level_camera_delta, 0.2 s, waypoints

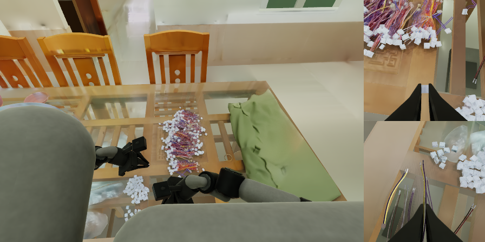R -59 608 198, -67 70 -25, -36 0 93, 3. L -135 593 341, 69 71 14, 20 0 -98, 8. Base. Camera 654, 0 73 69, 100 0 0

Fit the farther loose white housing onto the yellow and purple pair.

R510488524501503499497 L500500500500500500493 B500500500
